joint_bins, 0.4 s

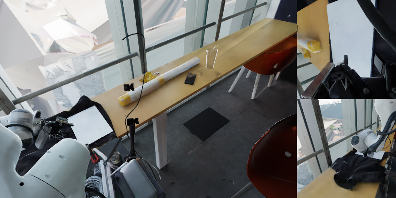R joints 34 48 -27 -112 -43 137 51, 559 -75 71, 0 -75 -66, 2 66 -75, 57. Camera -299 -121 863, 65 -39 -66, -57 -82 -7

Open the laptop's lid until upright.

127 136 128 132 128 132 130 166
